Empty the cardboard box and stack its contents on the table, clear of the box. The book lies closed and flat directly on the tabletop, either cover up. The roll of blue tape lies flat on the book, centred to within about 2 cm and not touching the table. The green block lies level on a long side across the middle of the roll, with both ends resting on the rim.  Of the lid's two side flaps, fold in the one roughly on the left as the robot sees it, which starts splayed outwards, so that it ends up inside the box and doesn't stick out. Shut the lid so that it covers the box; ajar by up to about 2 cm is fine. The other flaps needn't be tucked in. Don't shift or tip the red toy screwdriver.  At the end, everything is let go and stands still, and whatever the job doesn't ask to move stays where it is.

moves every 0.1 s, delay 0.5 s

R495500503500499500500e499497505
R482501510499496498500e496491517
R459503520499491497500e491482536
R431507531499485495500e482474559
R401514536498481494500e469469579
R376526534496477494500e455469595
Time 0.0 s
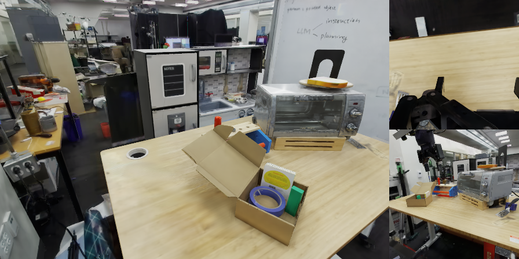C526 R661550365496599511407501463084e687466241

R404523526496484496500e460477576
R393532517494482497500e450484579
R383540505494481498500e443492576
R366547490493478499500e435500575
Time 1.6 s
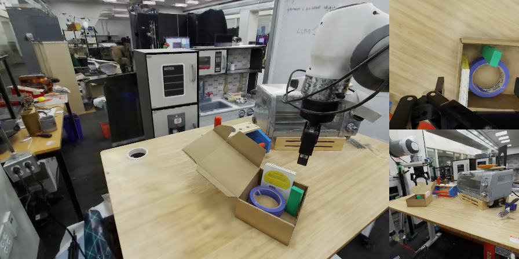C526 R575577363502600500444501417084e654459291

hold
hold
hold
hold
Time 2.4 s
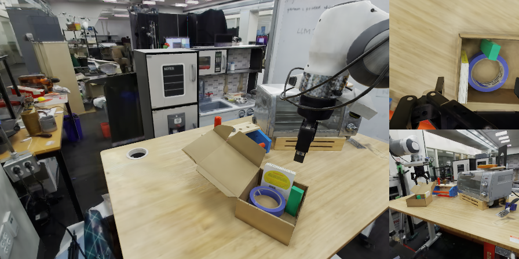C526 R573576364500600500443500418084e653459292

R481503523500502500465
R476505530500503500468
R480521525500503499477
R487534517500502498486
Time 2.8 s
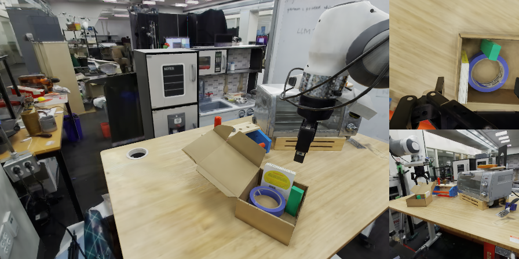C526 R573576364500600500443500418084e653459292

R493540510500502498494
R496530507
R499525506
R500520505
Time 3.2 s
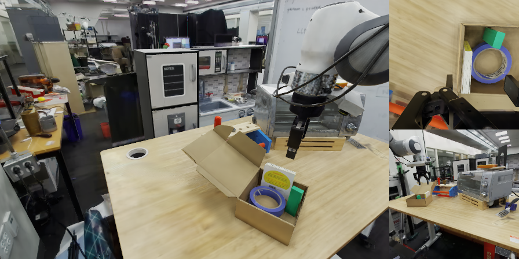C526 R569577369499600500443499418060e650460296

R501518505503501499500
R501514504503501499500
R502513503503501498500
R503512503503501498500
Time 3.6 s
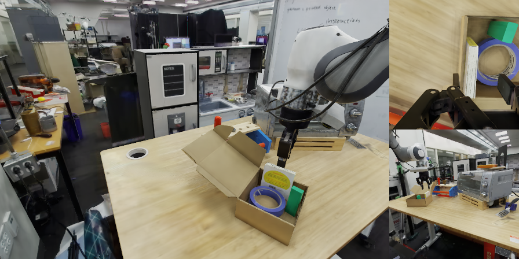C526 R566587371499600498442498418050e645464302

R503511503503501498500
R503511503503501498500
R504512503503501498500
R504512503503501498500
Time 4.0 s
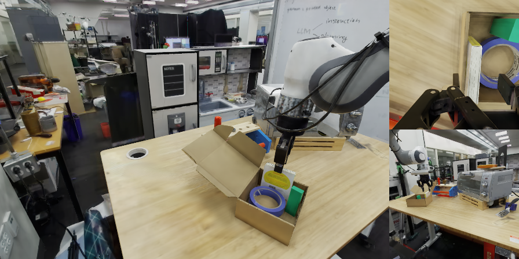C526 R565592372499600498442497419050e643466305

R504510502503501498500
R504507502503501498500
R504503502503501498500
R504501502504501499500
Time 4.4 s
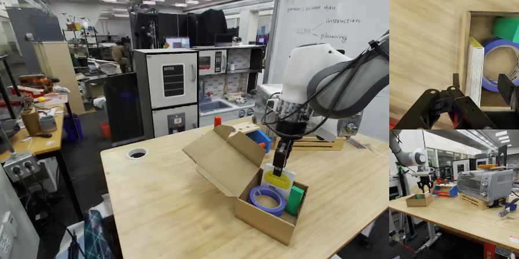C526 R565595372499600497442497419050e641467306

R503501502504501499500
R504501501503501499500
R503501499
R502500498
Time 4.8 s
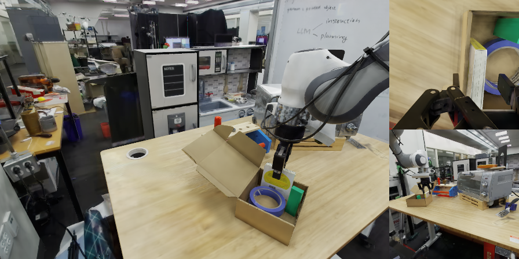C526 R565597372499600497442497419050e641467307

R501499498
R501498498
R501498498
R501497499
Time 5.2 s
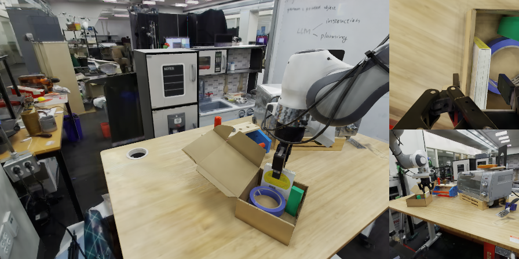C526 R566598373500600499442499419050e640467307

R501498499
R501498500
hold
hold
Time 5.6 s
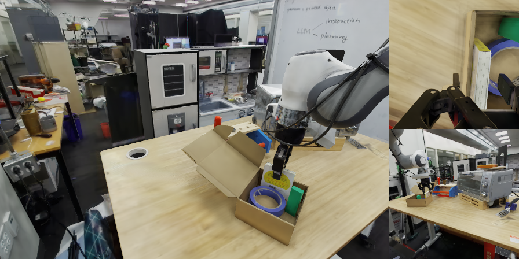C526 R566598373500600500441500419050e640467307

hold
hold
R500500499500500500460
R500500500500500500460
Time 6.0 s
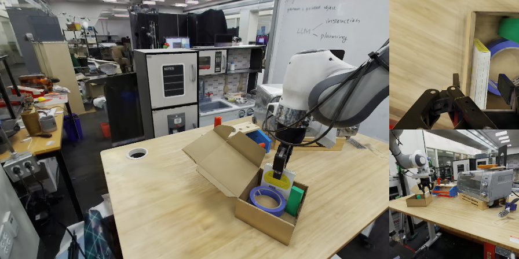C526 R566598373500600500441500419050e641467307

R500500500500500500460
R499500500500500500462
R499500500500500500471
R499500500500500500480
R500500500500500500487
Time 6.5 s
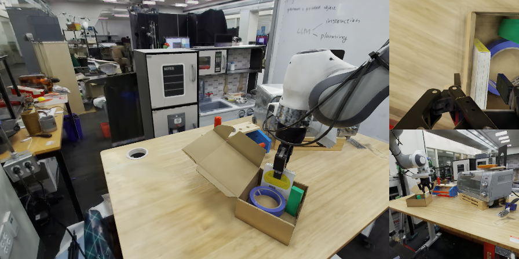C526 R566598373500600500441500419042e641467307

R500500500500500500488
R500500500500500500488
hold
hold
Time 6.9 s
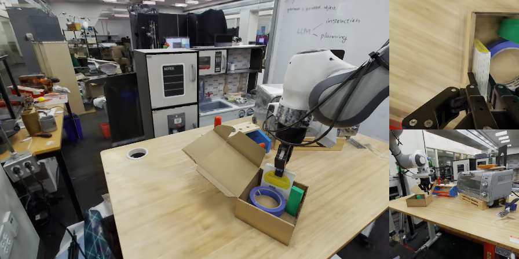C526 R566598373500600500441500419013e641467306

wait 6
R499489499
R498479498
R496456495
R495438491
R502435491502500497490
R510439491505500495490
R526461494511499491490
R539481496516498488490
R548496496519498486490
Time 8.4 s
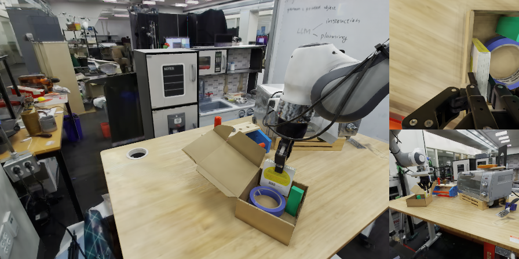C526 R565592373499600502442501419012e643465304

R552502496520497485490
R551503497522497486490
R550504498522497487490
R535502497516497492490
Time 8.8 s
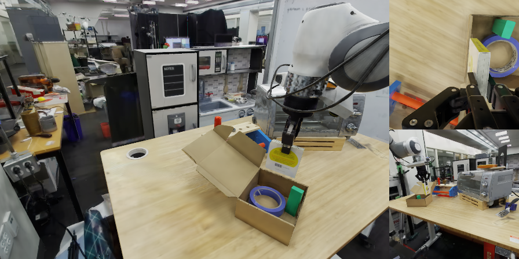C526 R568575372504599510443510419012e649461296

R534504497515497493490
R536506499516497492490
R531506500514498493490
R534511499515498492490
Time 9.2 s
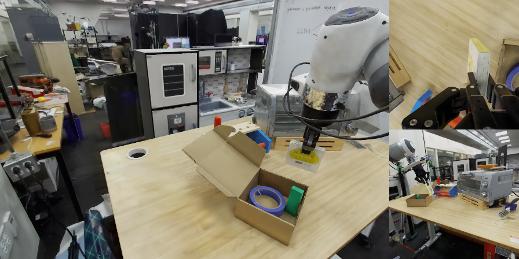C526 R583576372520593531449537422012e654458289

R537513501516498491490
R536512503515498491490
R539514503515499491490
R541515504516499490490
